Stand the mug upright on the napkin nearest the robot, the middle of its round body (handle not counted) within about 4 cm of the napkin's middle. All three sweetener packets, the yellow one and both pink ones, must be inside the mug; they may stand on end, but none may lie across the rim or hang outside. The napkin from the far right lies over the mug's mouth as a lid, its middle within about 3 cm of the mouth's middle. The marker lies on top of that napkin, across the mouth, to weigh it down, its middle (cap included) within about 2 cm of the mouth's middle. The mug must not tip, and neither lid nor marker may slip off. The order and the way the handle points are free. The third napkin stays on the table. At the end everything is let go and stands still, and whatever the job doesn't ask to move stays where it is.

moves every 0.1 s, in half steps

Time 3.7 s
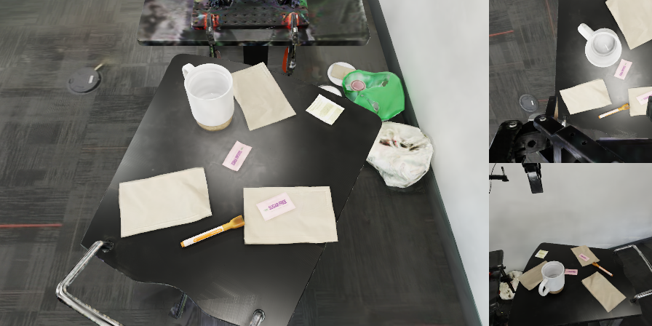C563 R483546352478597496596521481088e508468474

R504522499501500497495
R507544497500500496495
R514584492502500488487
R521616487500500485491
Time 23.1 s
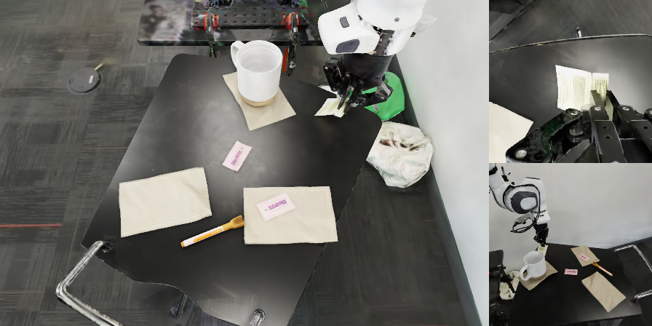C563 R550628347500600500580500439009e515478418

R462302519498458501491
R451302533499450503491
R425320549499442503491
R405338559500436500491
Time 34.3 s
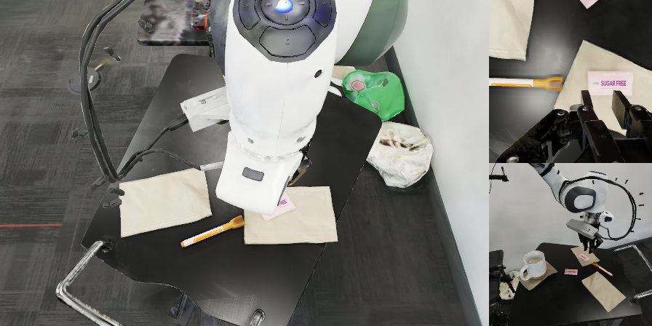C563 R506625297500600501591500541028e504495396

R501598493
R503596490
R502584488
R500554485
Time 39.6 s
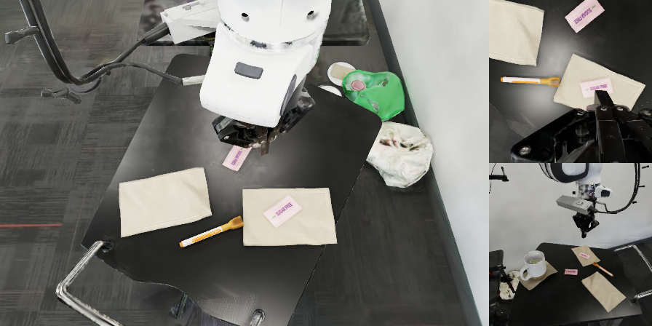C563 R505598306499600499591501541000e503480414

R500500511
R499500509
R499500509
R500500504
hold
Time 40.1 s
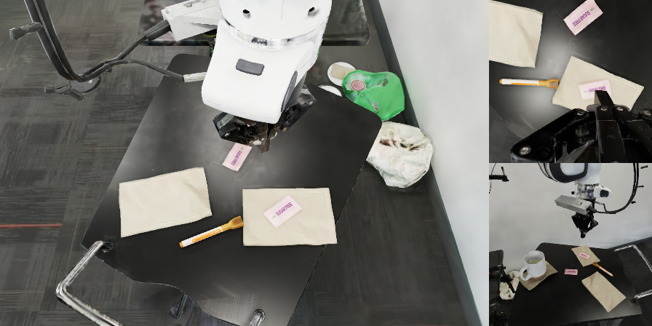C563 R505598307499600499591501541000e504479414

hold
hold
hold
R503518490500496500514
R505536481500492500506
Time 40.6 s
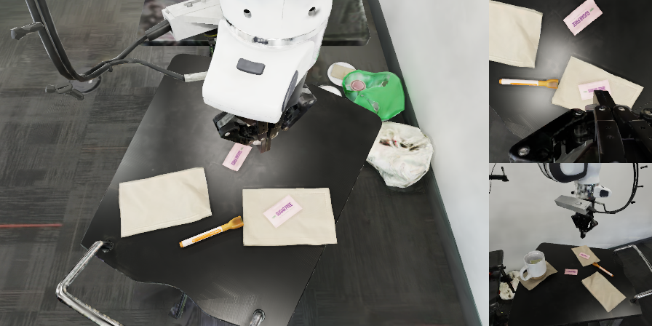C563 R505599307499600500591501542007e504480414

R512570461502484499513
R518600441500478500500
R520620421499474498518
R524630409497474497509
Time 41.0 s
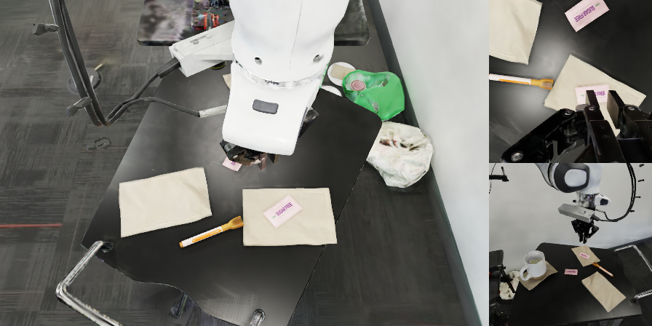C563 R507609304499600501586500550022e504484407

R521614412497478497512
R518596420497480497500
R513562435497488497500
R507536448497492497500
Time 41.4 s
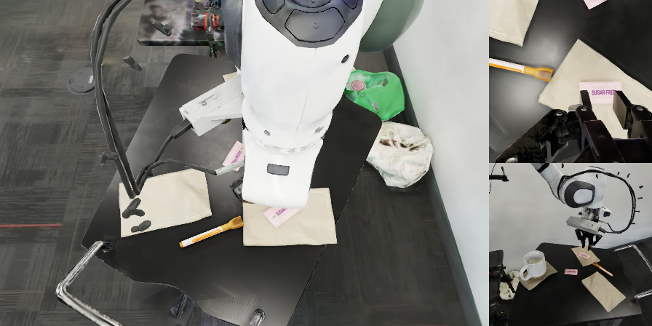C563 R509621298499600502582499557030e504493398

R505520459495496498500
R504512468
R505512474
R504514477
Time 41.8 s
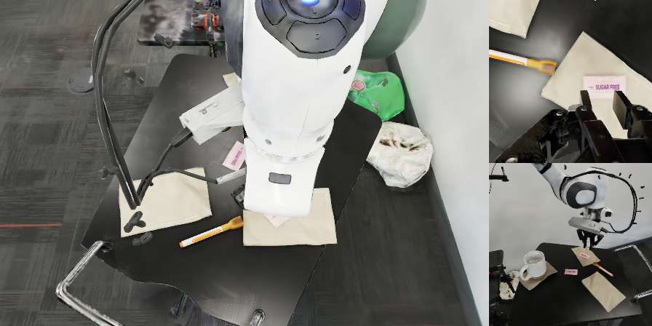C563 R510621296499600501581500558030e504494397

R503514480
R500514485
R498510490
R498504494
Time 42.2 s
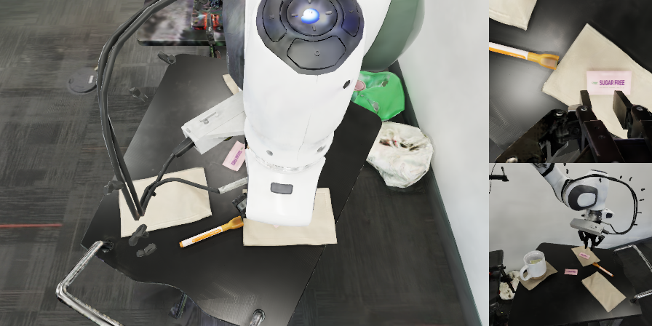C563 R510623293500600500581500559030e503496395

hold
R500494500
R501494502
R501496504
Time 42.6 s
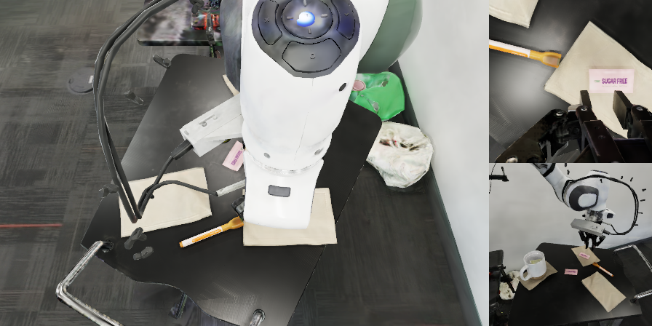C563 R510623293500600500581500559030e503497394

R500498506
R500498506
R498498505
R499498507
R499498507
R501522502
R502548499
R501576497500498500500
R501598493
R500592496
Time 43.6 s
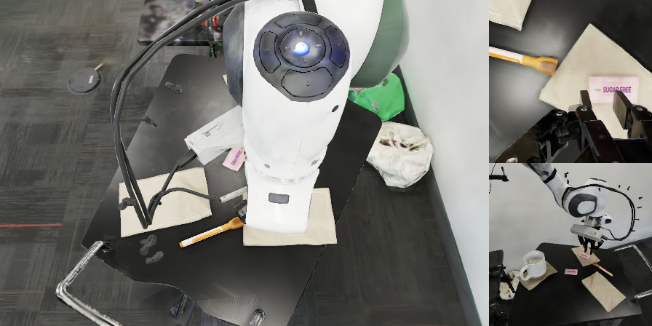C563 R510632294500600501580499559030e503500392

R499578496
R497548493
R496524489
R497508486
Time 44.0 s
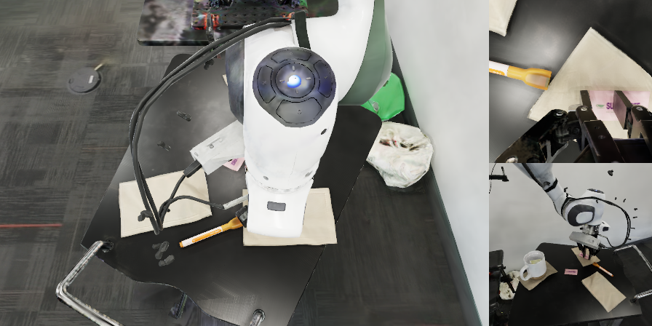C563 R511639295501600501580499560030e503504390

R497504486
R496506489
R497508493
R499508496
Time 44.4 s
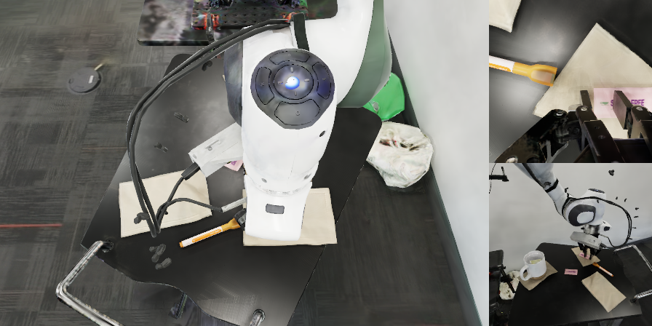C563 R510639293501600500580500559030e503504389

R501506497
R502504499
R502504499
R501504502
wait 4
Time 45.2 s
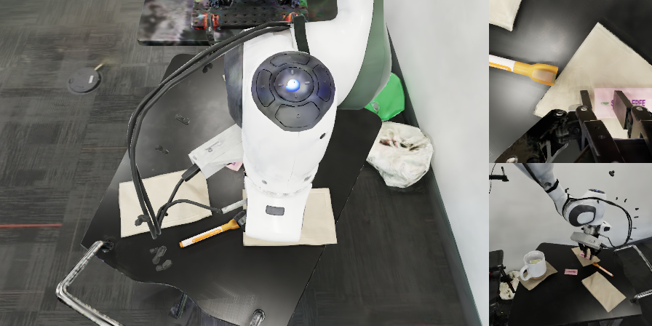C563 R510639293500600500580500560030e503505389

hold
hold
R501502502500500500470
R501502502500500500470
R501502502500500500473
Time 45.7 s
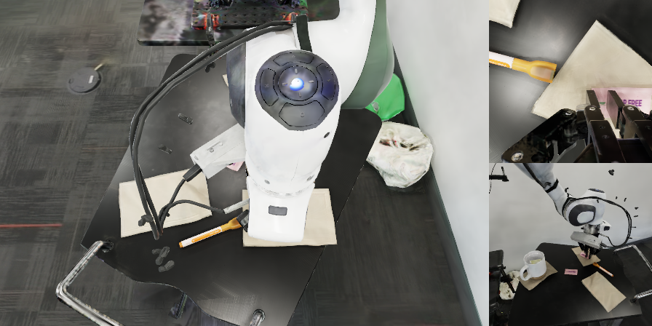C563 R510639293500600499580500560016e503504389

R497506503502502499483
R500504504502502499486
R500504504502502499486
R500504504502502499486
R500504504
R500504504
R500504504
R500504504
R500476504
R500450504
R499410507
R499370509
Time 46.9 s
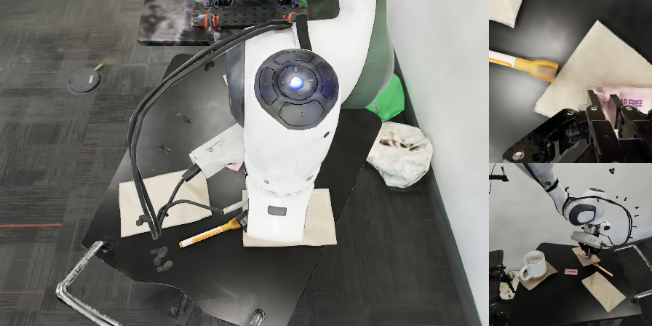C563 R510637292500600499580500560015e503503390

R498330522
R500304537502506499490
R501298562502508499490
R503302583503510497490
